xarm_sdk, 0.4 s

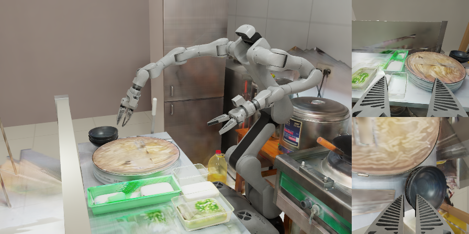R 740 -214 151, 45 -2 -89, 89 -10 45, 28. L 335 262 242, 92 0 -39, 0 -100 -1, 119. Camera 1097 1663 880, -34 -88 -34, -93 36 0
right.set_servo_cartesian([739.7, -213.6, 151.4, 153.3, -1.7, 84.7])
right.set_gripper_position(200)
left.set_servo_cartesian([335.5, 261.7, 242.2, -179.1, -67.3, -0.7])
left.set_gripper_position(842)

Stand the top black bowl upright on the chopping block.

right.set_servo_cartesian([742.4, -215.9, 150.3, 154.9, 0.0, 86.3])
right.set_gripper_position(210)
